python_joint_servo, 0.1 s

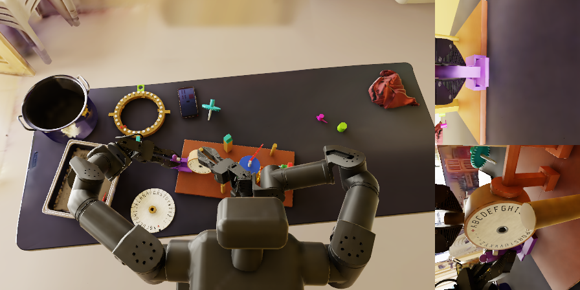R joints -71 -31 111 -115 93 10 51, 425 137 160, 68 60 -43, -58 79 18, 18. L joints -83 55 -134 -63 -118 40 56, 424 251 55, -10 -83 -56, 99 -11 0, 16. Camera -47 52 1351, 39 2 -92, 1 -100 -2
right.servo_j([-1.236, -0.533, 1.932, -2.008, 1.616, 0.181, 0.898])
right.gripper.move(0.018)
left.servo_j([-1.445, 0.968, -2.341, -1.105, -2.065, 0.706, 0.984])
left.gripper.move(0.016)

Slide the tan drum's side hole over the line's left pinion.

right.gripper.move(0.000)
left.servo_j([-1.448, 0.966, -2.338, -1.125, -2.068, 0.703, 0.976])
left.gripper.move(0.000)
